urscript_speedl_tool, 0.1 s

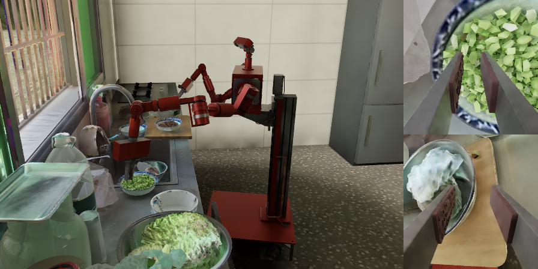R -186 641 2492, -62 73 -28, 4 39 92, 35. L -318 705 1389, -16 98 -9, 65 18 74, 16. Base. Head 31 46. Camera 784, 0 34 94, 100 0 0

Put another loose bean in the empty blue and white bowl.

speedl(in_tool([0.000, 0.000, 0.000, 0.00, 0.00, 0.00]), a=5) # right
rq_move(162) # right
speedl(in_tool([-0.003, 0.000, 0.023, 0.00, 0.00, 0.00]), a=5) # left
rq_move(214) # left
set_base([0.000, 0.000, 0.00])
set_head([0.00, 0.00])
